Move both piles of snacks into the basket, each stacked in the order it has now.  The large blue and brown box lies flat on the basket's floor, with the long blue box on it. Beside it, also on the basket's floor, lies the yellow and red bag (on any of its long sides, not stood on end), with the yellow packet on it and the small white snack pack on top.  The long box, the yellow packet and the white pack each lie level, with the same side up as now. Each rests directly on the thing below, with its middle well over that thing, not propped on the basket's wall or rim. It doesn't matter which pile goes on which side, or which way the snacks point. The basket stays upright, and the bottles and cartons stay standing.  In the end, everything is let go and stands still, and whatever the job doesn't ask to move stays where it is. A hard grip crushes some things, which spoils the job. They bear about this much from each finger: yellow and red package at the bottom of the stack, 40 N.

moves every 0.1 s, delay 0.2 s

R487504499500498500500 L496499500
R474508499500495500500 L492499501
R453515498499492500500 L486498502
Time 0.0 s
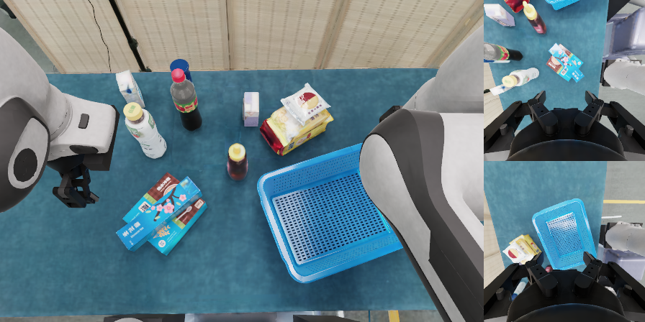C568 R559634301500600504500504400085e559553179 L433639298498600498501498400085e433553181

R436521496499489500500 L480497502
R426528495499488500500 L474496503
R423532495498487500500 L470496503501501500500
R423535496498487501500 L469496503
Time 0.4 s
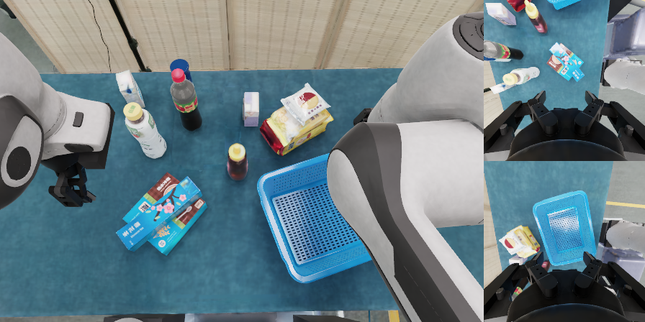C568 R547636300501600505510504401085e560553180 L431638298499600498502498400085e433553181

R425537497497487501500 L468497503
R425538498496487501500 L469497503
R425539498496487500500 L470498504
R424539499496487500500 L471498504
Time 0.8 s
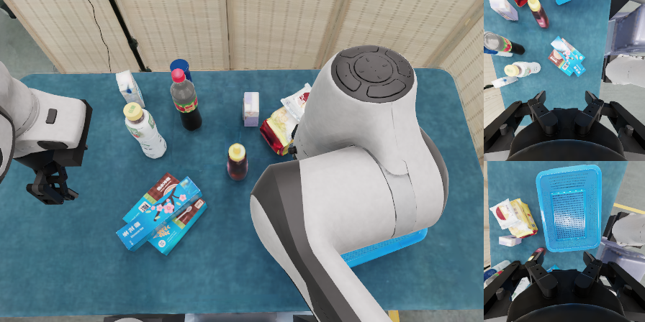C568 R525644298501600505525505403085e561551185 L424637299500600499503499400085e433553181

R423537501495487500500 L471499504
R421536502495488501500 L472499504
R420535502495488501500 L473500504
R419536502495488501500 L475501504
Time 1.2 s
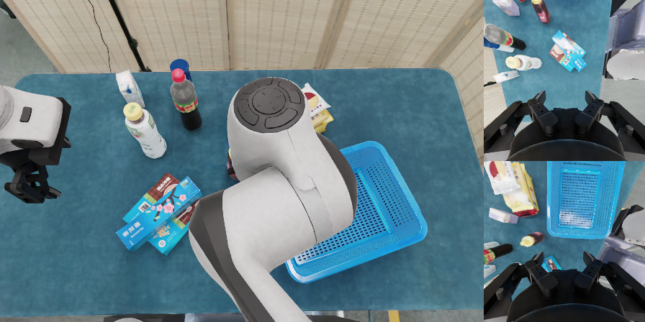C568 R504653296502600505540504409085e558547196 L417635299500600501503501400085e433553180

R419536502495488501500 L476501504
R420536502495488501500 L477502504
R421536503496487500500 L478502504498502500500
R425535504497488499500 L478502503
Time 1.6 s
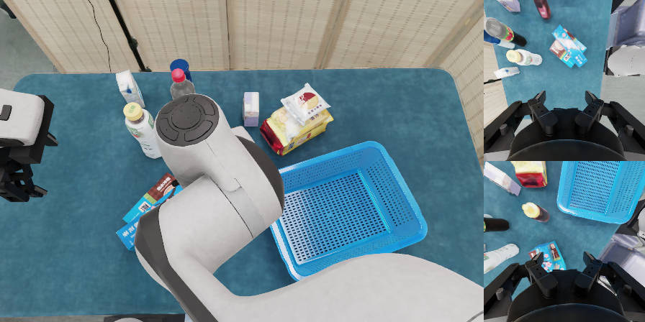C568 R481662295500600503552502415085e550545212 L412634299500600501503501400085e433553181

R428534504497488499500 L478502503
R439531504498491499500 L475501503
R449528504498493500500 L474501503
R466528505499496500500 L473501503
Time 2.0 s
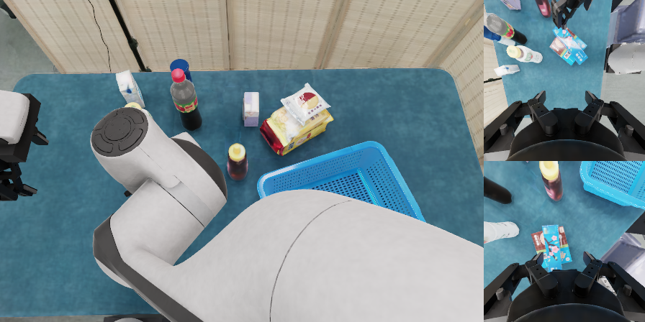C568 R461669294500600501563501423085e542547229 L407634299501600501503501400085e433552182

R478529504 L472501503498502501500
R488522504 L478502502498502501500
R493516503 L484503502498502501500
R495509503 L489504502498502501500
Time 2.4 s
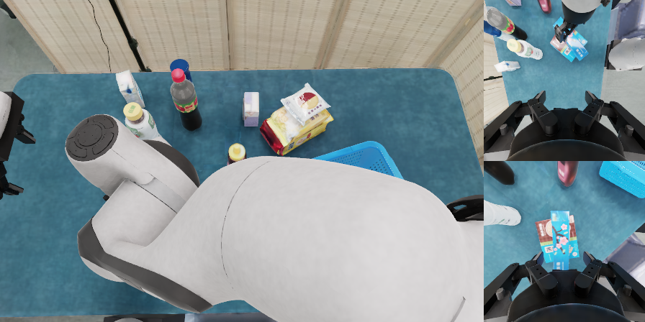C568 R451676294499600500567500426085e536551239 L402633300501600502502502400085e433552183

R496505503 L491504502498502501500
R496505503 L492504502498502501500
R497505503 L492504502498502501500
R497506502 L492503502
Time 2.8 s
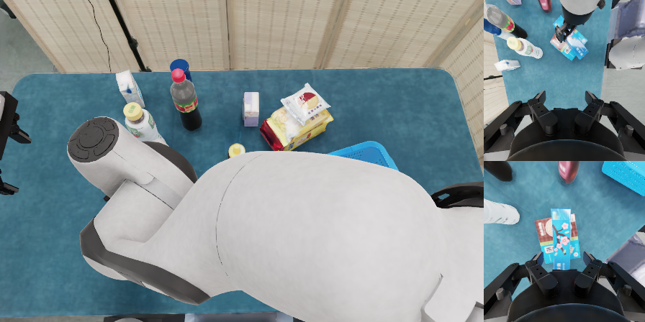C568 R450678294499600499567500426085e535552241 L401633300501600502502502400085e433552184

R498505502 L494502501
R499504502 L496501501
R500502502
hold
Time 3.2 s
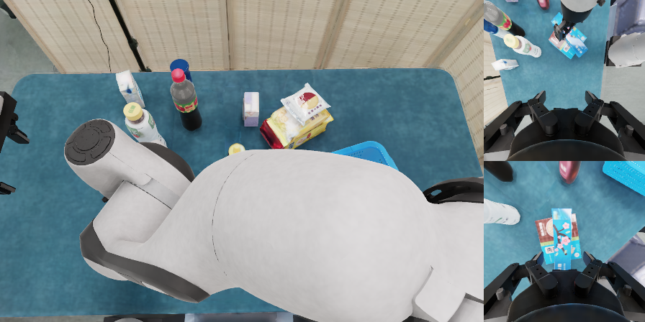C568 R449679294500600500567500426085e535553242 L399634300500600500501500400085e432551186

hold
hold
hold
hold
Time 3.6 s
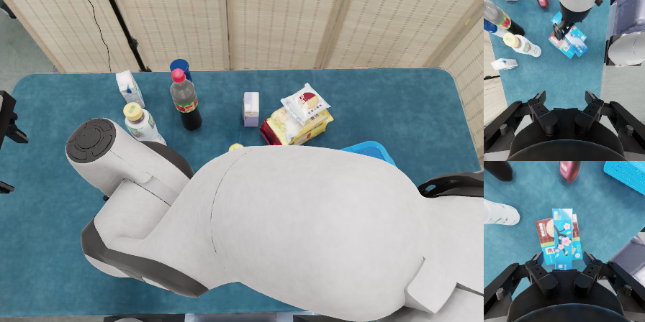C568 R449680295500600500567500426085e534553243 L398634300500600500501500400085e432550187

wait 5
R500512499
R500524498
R499539497
R499550496
R499550496
R499545497
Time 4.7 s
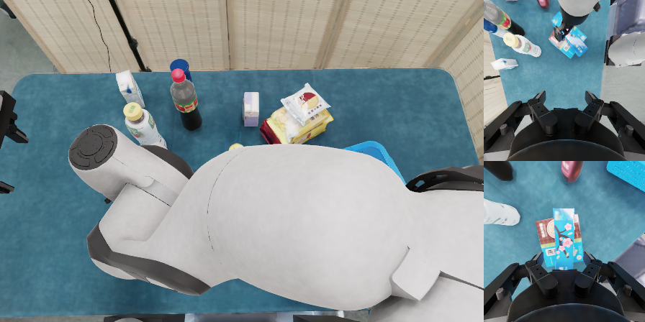C568 R449684295500600502567501426085e533554245 L398634300500600500501500400085e432551187

R499530498 L501501499
R499516499 L501501499
R498506500 L501502499
R497501501 L501502499
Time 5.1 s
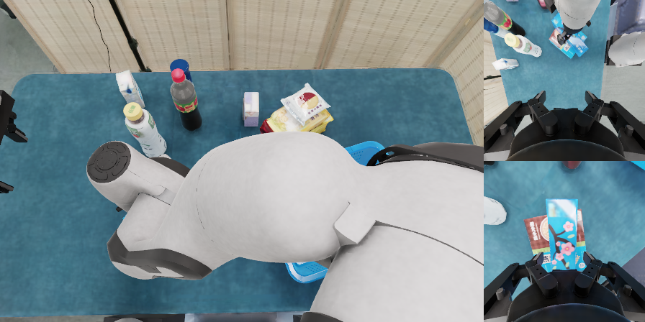C568 R449696294500600500567500426085e529559252 L398634300500600500501500400085e432551186

R497501501 L501502499
R498501501
R498501500
hold
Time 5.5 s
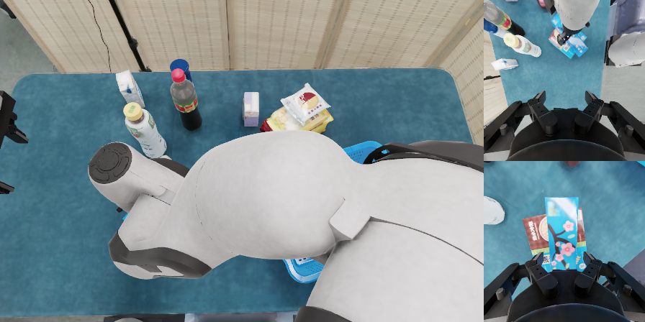C568 R449696294500600500567500426085e529559252 L398634300500600500501500400085e432551186

hold
hold
hold
hold
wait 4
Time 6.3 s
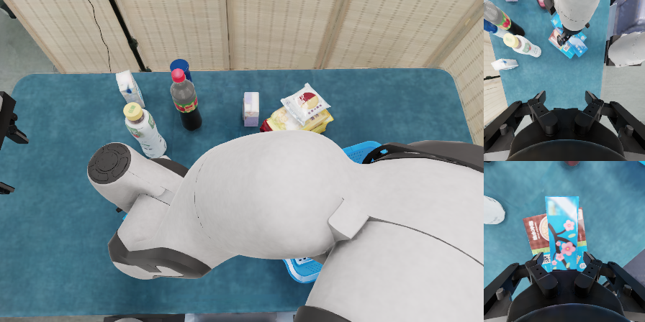C568 R449697294500600500567500426085e529559252 L398634300500600500501500400085e432551186

hold
hold
hold
R501500500500500500460
R501500500500500500460
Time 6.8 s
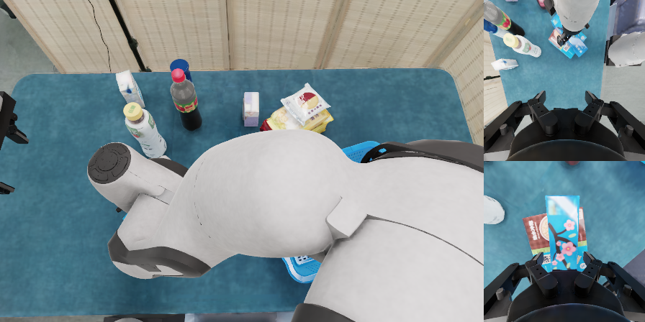C568 R449697294500600500567500426085e528560253 L398634300500600500501500400085e432551186

R501500500500500500460
R501500500500500500460
R501500500500500500470
R501500500500500500473
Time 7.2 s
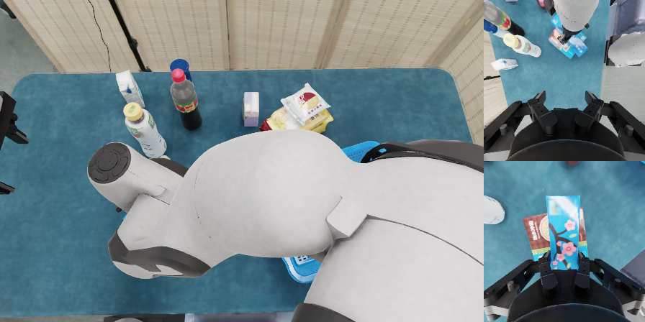C568 R449697294500600500567500426049e528560253 L398634300500600500501500400085e432551186

R501500500500500500473
R501500500500500500473
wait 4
R501491500 L502502500
R501481500 L504504500
R501471499 L510515503499503499500
R501462498500499499490 L515525505498506498500
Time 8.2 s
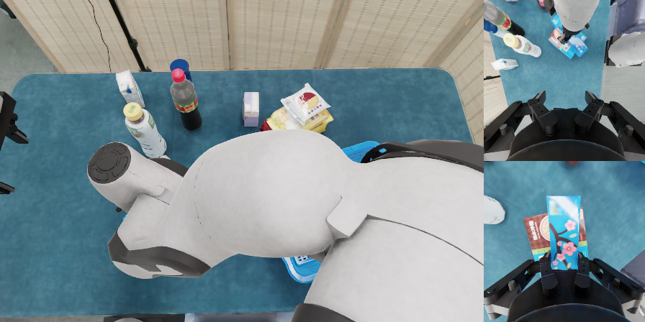C568 R448697294500600500567500426049e529559252 L398634300500600500501500400085e432551186

R504461495 L518537510497510497500
R507464491 L518545514496513495500
R518473486498497500490 L517552519496516494500
R529482482498497500490 L517556523495517492500
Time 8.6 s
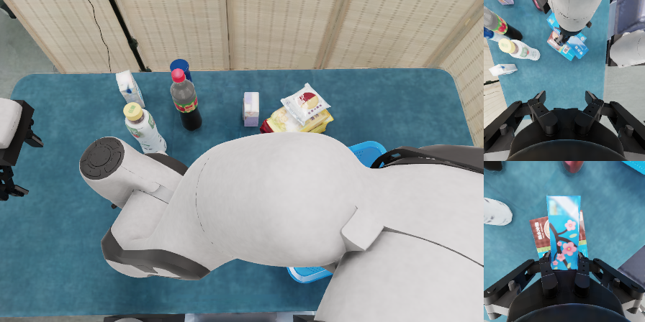C568 R448691295500600502567501426049e530558250 L403640301501600500495500400085e431550188

R543492474498495500490 L522562522494518491500
R552497468498494500490 L526567520493519490500
R557500462499494501490 L530569515493519490500
R560502458500494501490 L531569511493519490500
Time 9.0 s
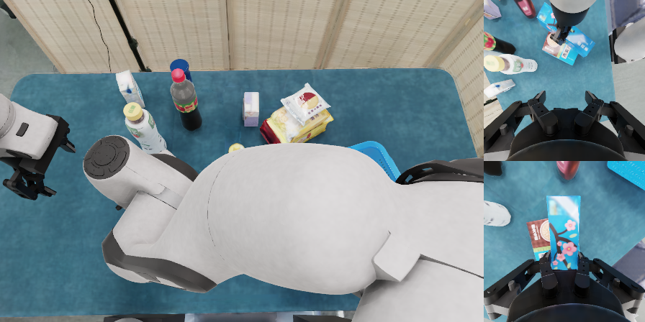C568 R454689293501600500569499428048e533554245 L409655305506600497477499403085e428547198

R563506458501495501490 L530562509494518491500
R567510459501496501490 L527556509496518492500
R566516467 L525552512497516493500
R564520474 L523551515498515493500
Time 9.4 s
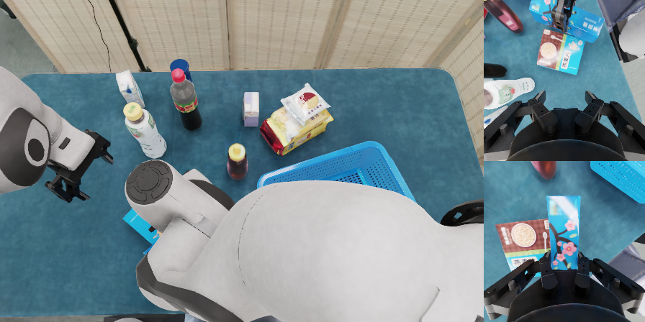C568 R471694281500600498573498432048e538550238 L420675307514599490456497410085e427545217

R551524483502500500490 L520549515497512494500
R539527490 L517547515497511494500
R524523496 L511537515497508496500
R513522499 L506528515497505497500
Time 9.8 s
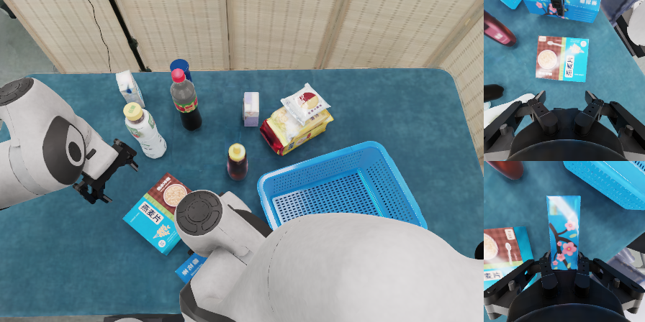C568 R485701275500600499574499432048e540549235 L427686308518598488445500416085e429546229

R505520499 L502518513498503498500
R501518499 L501511512
R499513499 L501508511
R497507500 L501507510
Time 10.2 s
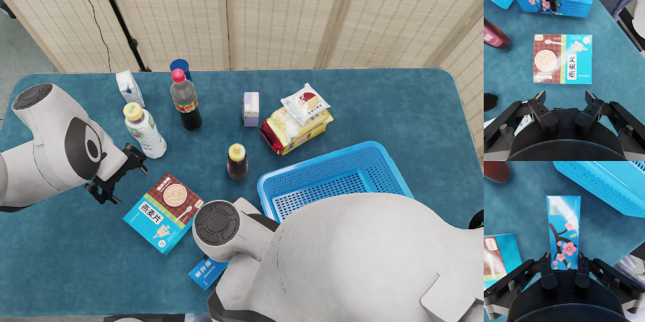C568 R490708274500600500574500432048e540550240 L429693309519597485440499420085e431547238

R496503501 L501507509
R496500502 L500507508
R497500503 L500507506
R497500503 L500505503
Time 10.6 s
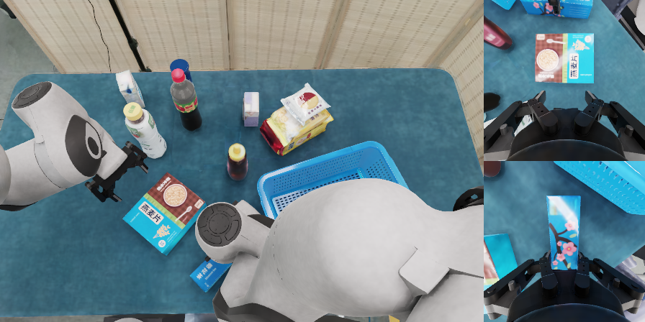C568 R490709274500600499574499432048e539552243 L430693311520597486440501420085e431548240

R498500502 L500502501
hold
L500497498
L501496498
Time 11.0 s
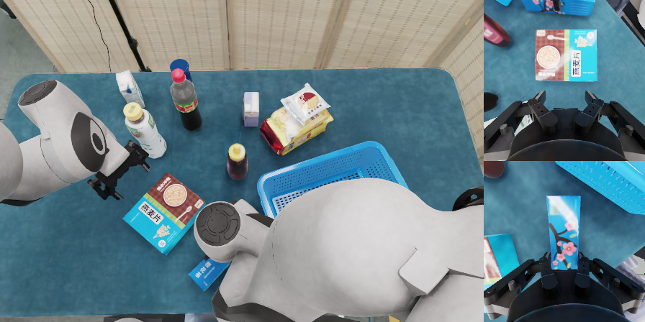C568 R489709274500600500573500432048e538552243 L429696312520597484440499420085e432549243

L501496498
L501496498
L500496498
L500496498
